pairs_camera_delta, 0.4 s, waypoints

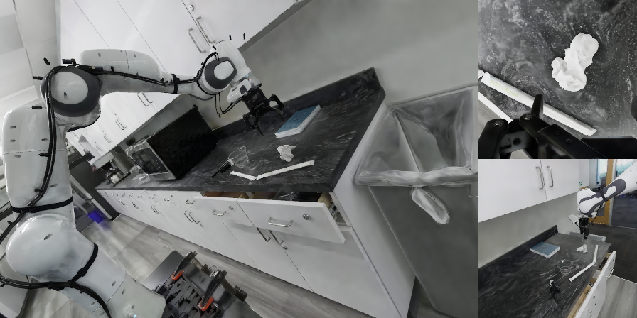R 129 -115 871, 56 77 31, 83 -54 -15, 87. Camera 382, -53 -79 -30

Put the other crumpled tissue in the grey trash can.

position x=-9 y=-4 z=+11 rotation rx=+1.4 ry=+2.5 rz=+2.8 grip=-1
